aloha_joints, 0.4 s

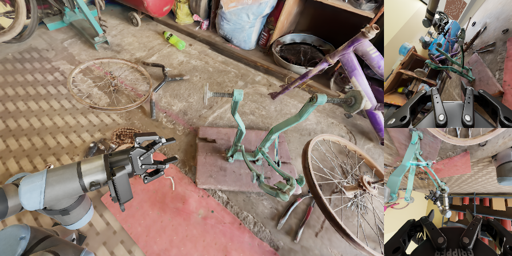R joints -86 -110 -65 -153 141 20, 438 -347 428, -58 74 -34, -76 -64 -10, 88. L joints -89 -76 -156 36 44 72, 352 131 312, 68 -70 -20, -48 -22 -85, 58. Camera 152 4 751, 54 19 -82, 33 -94 -1
[-1.555, -1.328, -2.728, 0.621, 0.775, 1.265, 0.66, -1.507, -1.911, -1.141, -2.667, 2.460, 0.342, 1.00]

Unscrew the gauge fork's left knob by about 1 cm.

[-1.636, -1.510, -2.692, 0.853, 0.776, 1.333, 0.66, -1.527, -1.997, -1.068, -2.776, 2.545, 0.358, 1.00]
